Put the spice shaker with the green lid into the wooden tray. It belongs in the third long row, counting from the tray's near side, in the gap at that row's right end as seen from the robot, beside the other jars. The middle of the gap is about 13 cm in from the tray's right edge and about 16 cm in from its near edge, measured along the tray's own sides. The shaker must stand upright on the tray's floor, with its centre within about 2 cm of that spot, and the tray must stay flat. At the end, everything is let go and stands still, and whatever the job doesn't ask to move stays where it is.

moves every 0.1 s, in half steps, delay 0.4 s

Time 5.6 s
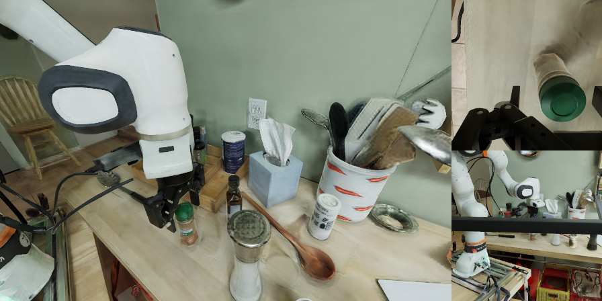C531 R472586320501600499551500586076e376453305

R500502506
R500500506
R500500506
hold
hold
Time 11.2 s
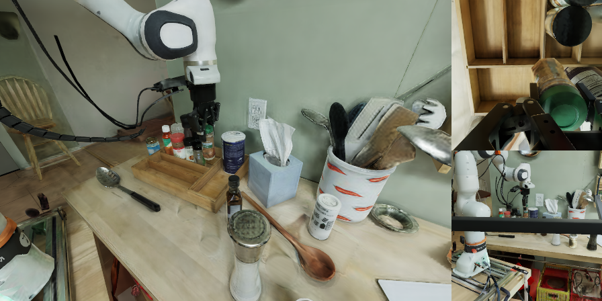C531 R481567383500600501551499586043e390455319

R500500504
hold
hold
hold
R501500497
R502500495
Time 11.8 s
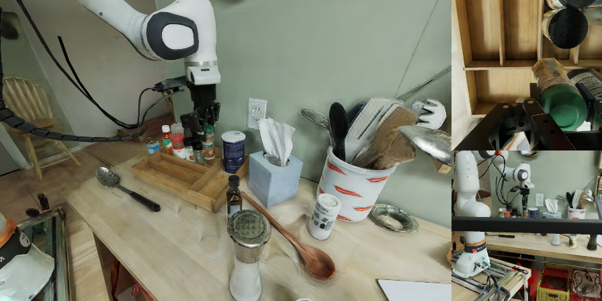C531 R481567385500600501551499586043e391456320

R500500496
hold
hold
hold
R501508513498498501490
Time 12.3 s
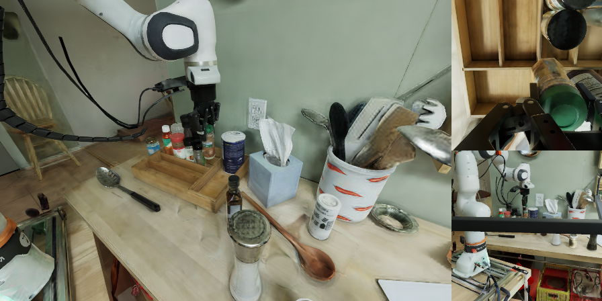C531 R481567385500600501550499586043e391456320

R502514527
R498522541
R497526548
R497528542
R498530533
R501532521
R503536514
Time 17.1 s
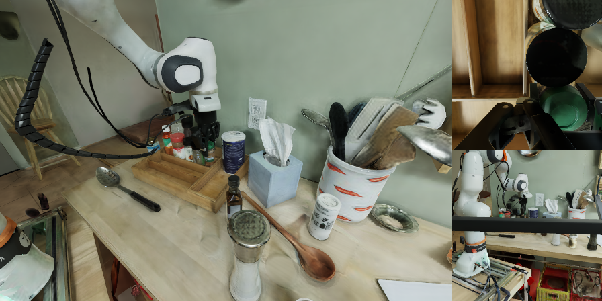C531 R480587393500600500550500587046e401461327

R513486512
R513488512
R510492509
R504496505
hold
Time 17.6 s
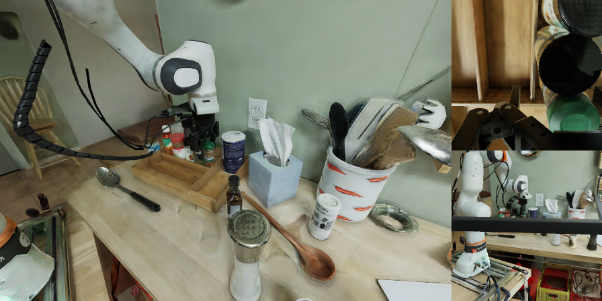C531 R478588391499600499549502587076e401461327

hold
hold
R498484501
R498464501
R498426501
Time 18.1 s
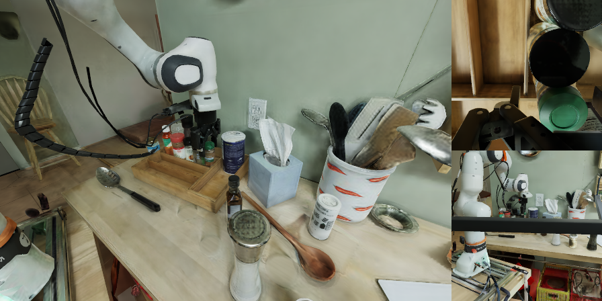C531 R480586393500600500549500587076e401461327

R496392500
R495366498
R492354497
R492366495
R491384493
R493430494
R495468493
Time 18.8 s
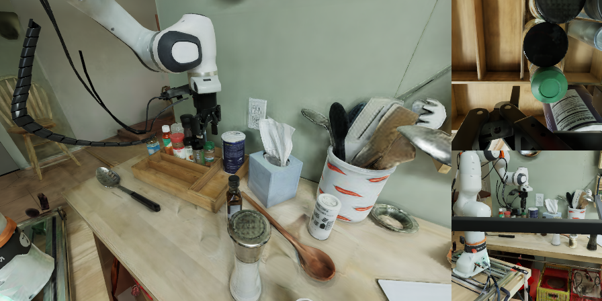C531 R481571393501600500549499587076e396458324

R498494494
R498506494
R499506496
R500506496
R501504497
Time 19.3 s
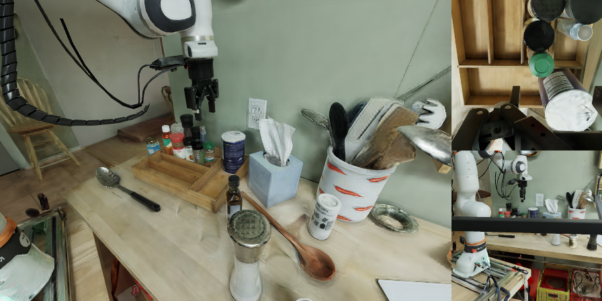C531 R480553393502600501548498588076e389455320

R504504499
R504504500
R503502503
R503500503
hold
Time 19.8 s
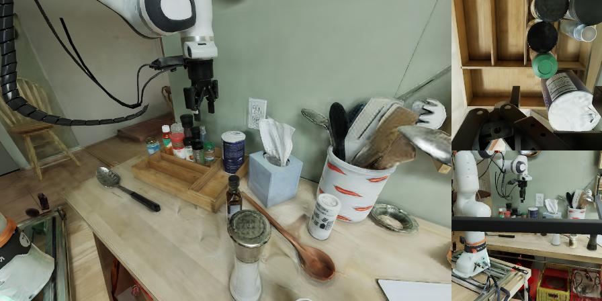C531 R479554393501600500549500587076e389455320

hold
hold
hold
hold
hold
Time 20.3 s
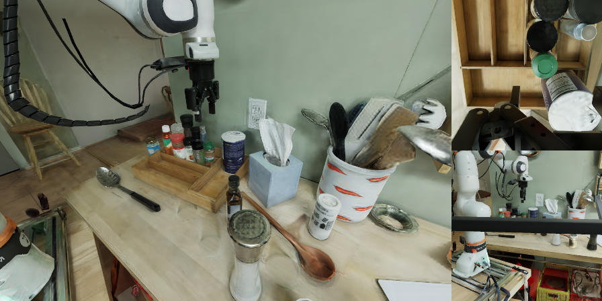C531 R480554393500600500549500587076e390456320

hold
hold
hold
hold
hold
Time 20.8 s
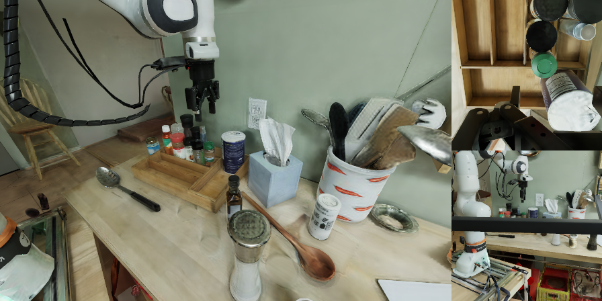C531 R480554393500600500549500587076e390456321

hold
hold
hold
hold
hold
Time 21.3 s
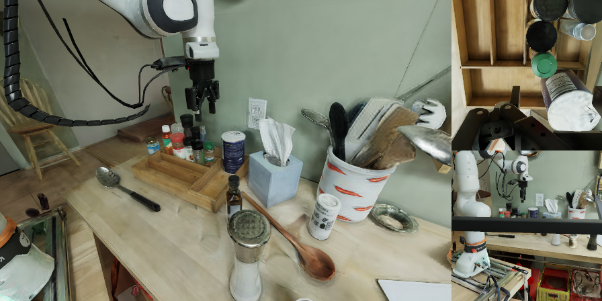C531 R480554393500600500549500587076e390456321

done
